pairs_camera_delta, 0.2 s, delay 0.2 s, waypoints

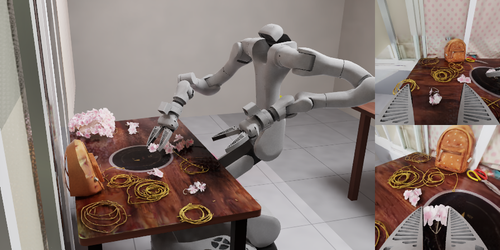R -157 102 1863, -44 83 -34, -81 -20 54, 57. L 137 78 1625, -87 47 -17, -34 -32 88, 119. Camera 821, 0 -94 -34

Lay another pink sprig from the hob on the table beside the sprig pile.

R: position x=-35 y=-26 z=+71 rotation rx=-0.2 ry=+8.9 rz=+3.2 grip=-5 | L: grip=-1
